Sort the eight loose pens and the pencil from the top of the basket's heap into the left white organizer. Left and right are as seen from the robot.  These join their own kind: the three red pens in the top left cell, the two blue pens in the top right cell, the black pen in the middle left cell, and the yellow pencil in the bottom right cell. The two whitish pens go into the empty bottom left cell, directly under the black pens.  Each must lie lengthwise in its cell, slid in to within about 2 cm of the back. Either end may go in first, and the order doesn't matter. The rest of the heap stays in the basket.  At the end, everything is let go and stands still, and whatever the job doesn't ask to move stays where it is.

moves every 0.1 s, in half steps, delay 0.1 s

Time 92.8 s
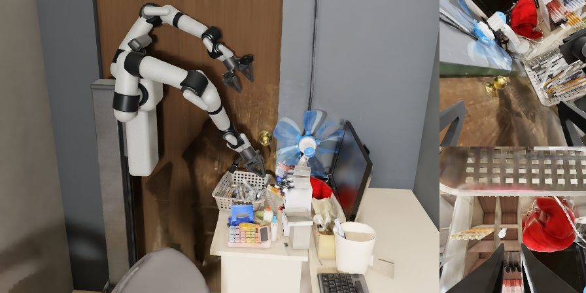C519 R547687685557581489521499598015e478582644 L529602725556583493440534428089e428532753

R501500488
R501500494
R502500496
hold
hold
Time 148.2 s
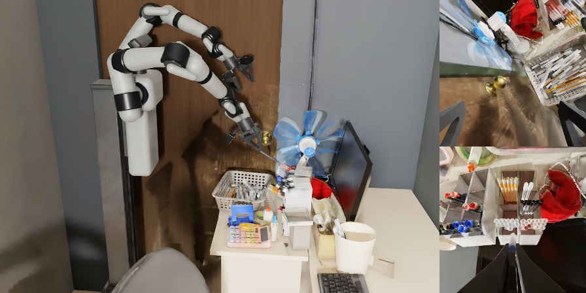C519 R542656676549586485527501596006e464557638 L529602725556583493440534428089e428532753

R497506506
R499504506
R499504506
R498504504
R498504504
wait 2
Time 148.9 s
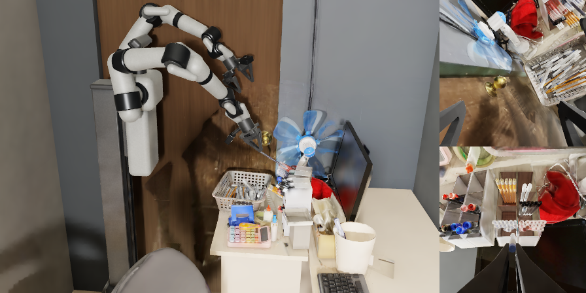C519 R542656677549586486527500596006e465558638 L529602725556583493440534428089e428532753

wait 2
R510508495
R519516488500498502500
R531522485
R537522488
R537522492
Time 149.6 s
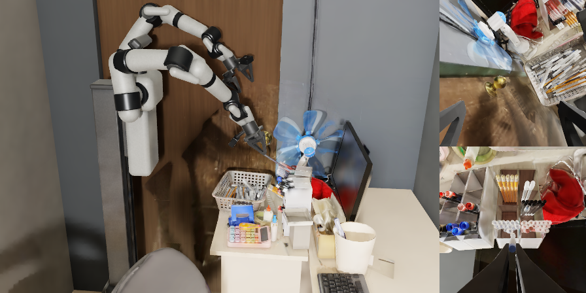C519 R547659675549586487526500597006e467561638 L529602725556583493440534428089e428532753

R535524492
R537524490502500502500
R539524492
R522516496
R502508502500500502514
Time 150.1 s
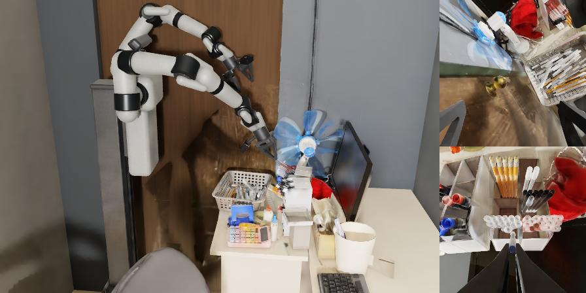C519 R557664672549586487526499596006e472567640 L529602725556583493440534428089e428532753

R496502502500500502507
hold
hold
hold
hold
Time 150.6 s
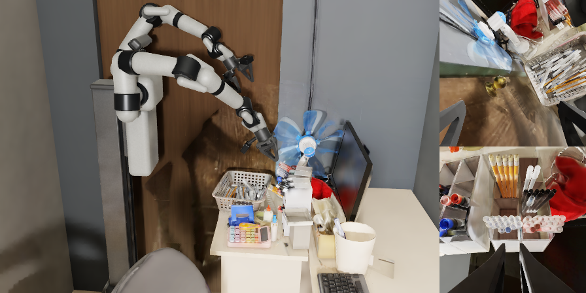C519 R557664672548587487526499597014e472568640 L529602725556583493440534428089e428532753

hold
R469478509
R437456516
R458460506
R496480484496504496500
R508498477498506498500
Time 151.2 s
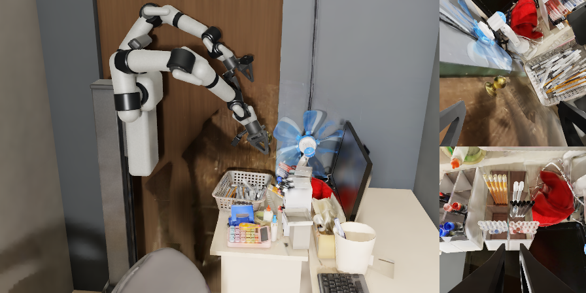C519 R548659678548587490523499597014e468562639 L529602725556583493440534428089e428532753

R501502488
R501502490
R501502490
R501502490
R499502494
hold
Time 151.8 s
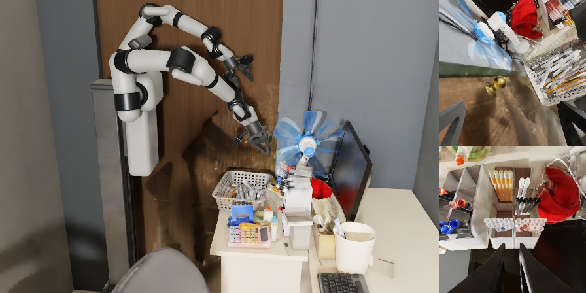C519 R549659676548587488524499597014e468562639 L529602725556583493440534428089e428532753

hold
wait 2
R484514504495486509500
R467528509491470515500
R459534512492462517500
R459532516492462517500
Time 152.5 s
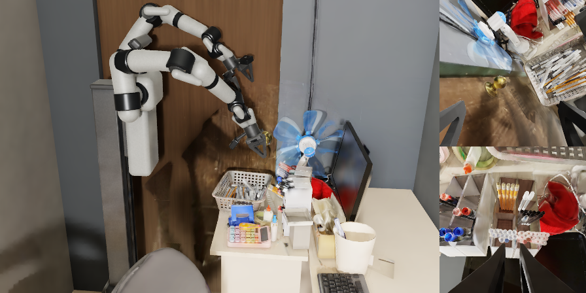C519 R545663675543590490514504599014e468562639 L529602725556583493440534428089e428532753

R462532518491462515500
R459534516492462517500
R457534514492462517500
R461532516492462517500
R459534516492462517500
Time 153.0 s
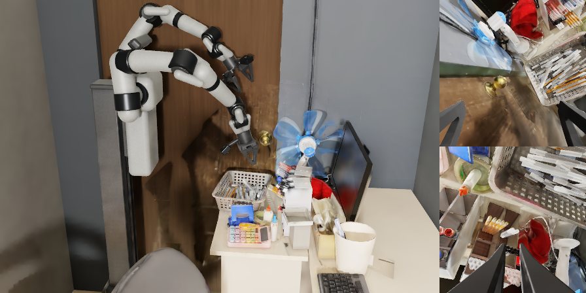C519 R534671678531595496481511598014e470563642 L529602725556583493440534428089e428532753

R457534516492462517500
R455534515492462519500
R457534516492462519500
R459534514492462517500
R455536517492460517500
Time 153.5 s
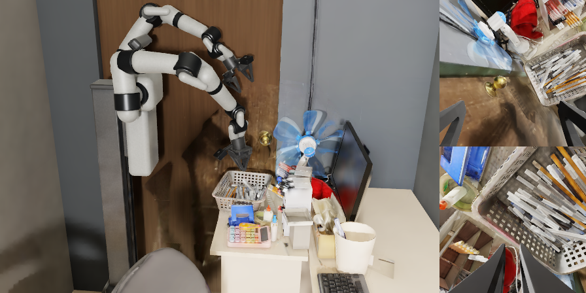C519 R524680681518598497449512585014e474567647 L529602725556583493440534428089e428532753

R455534515490462519500
R457534514490462519500
R459534514492462517500
R457536514492462517500e516532516
R457538512492462519500e516538516
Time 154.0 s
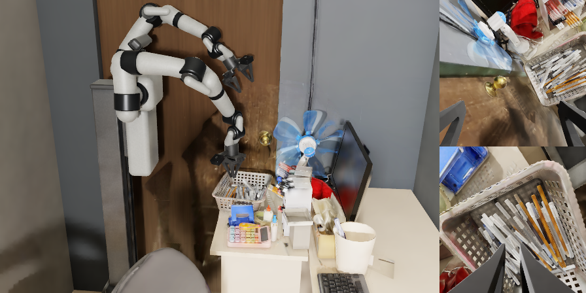C519 R513688683504600492423508563014e477573653 L529602725556583493440534428089e428532753

R459542516492464519500
R465550514492462519500
R469554509492464517500
R479538506495478511500e510546503
R489532507497484508500e507544493
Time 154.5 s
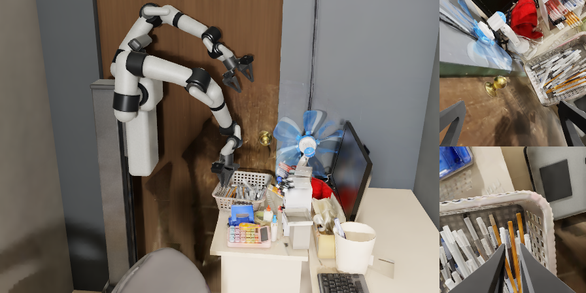C519 R505700684493599484407499537014e481583659 L529602725556583493440534428089e428532753

R496532504499488506500
R495534492495490507500
R496526498496490504500
R497520508498490504500e502528500
R496516504498492504500e501528494
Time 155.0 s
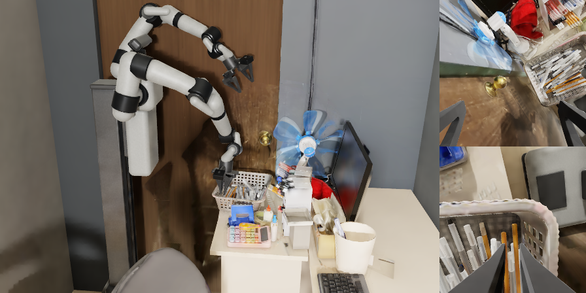C519 R504707684490598481404495529014e482592659 L529602725556583493440534428089e428532753

R496514504500496504500
R502510496498496502500
R504508498
R500508500498494500500
R498510502498494502500
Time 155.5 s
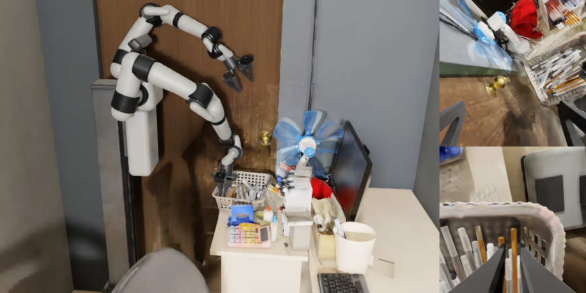C519 R503711684488597480404493526014e482596659 L529602725556583493440534428089e428532753

R500508504
R502504504
R500500504
R502498504
R502498504
R502498504
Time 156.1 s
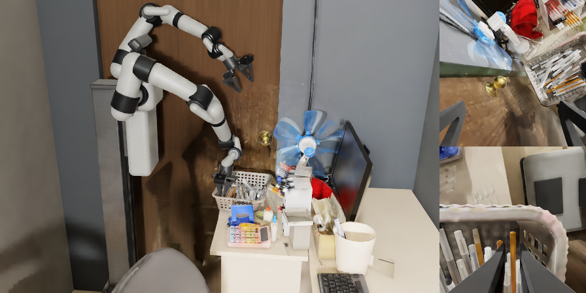C519 R503712683487597479403493525014e482598660 L529602725556583493440534428089e428532753

hold
hold
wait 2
R500508502
R499516506
R495524507
